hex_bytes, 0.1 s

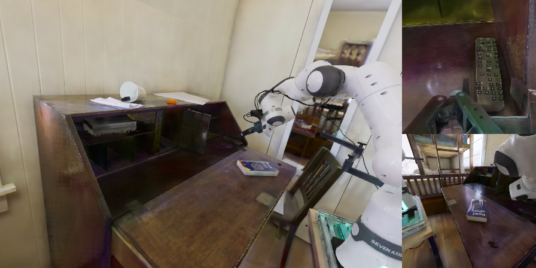R 333 379 1199, -58 67 47, 64 2 77, 55. Camera 448, 5 33 94, 99 -16 0

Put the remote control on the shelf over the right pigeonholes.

8008008007FC8067F55F7
